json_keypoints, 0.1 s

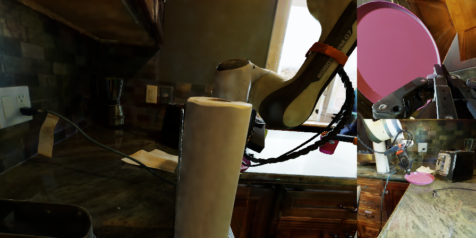R 421 107 38, 18 -31 -93, -47 81 -36, 2. Camera 97 552 309, 77 -59 -22, -59 -80 8
{"arm": {"points": [398.7, 144.0, 149.8, 425.9, 97.8, 41.8, 415.4, 116.0, 33.8]}}

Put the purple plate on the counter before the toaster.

{"arm": {"points": [408.5, 144.2, 133.8, 434.7, 97.1, 26.1, 425.1, 113.5, 18.5]}}
